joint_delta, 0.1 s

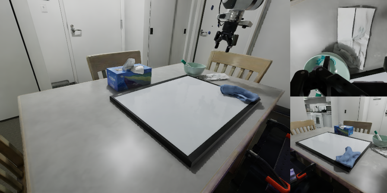R joints -43 40 6 -79 -1 124 -110, 589 -467 185, 10 -3 -99, -93 35 -10, 88. Camera 185 511 315, 67 -58 -46, -64 -77 4

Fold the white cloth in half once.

done
